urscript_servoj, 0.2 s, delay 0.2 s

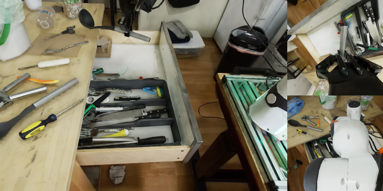R joints -2 20 -26 -114 1 138 -7, 550 -301 293, 2 -17 -99, 34 93 -15, 20. Camera 501 367 666, -4 -65 -76, -100 -1 6
servoj([-0.0391, 0.3543, -0.4468, -1.9982, 0.0115, 2.4093, -0.1208])
rq_move(194)

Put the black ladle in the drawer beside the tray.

servoj([-0.0976, 0.3665, -0.5034, -2.0241, 0.0440, 2.4221, 0.0243])
rq_move(254)
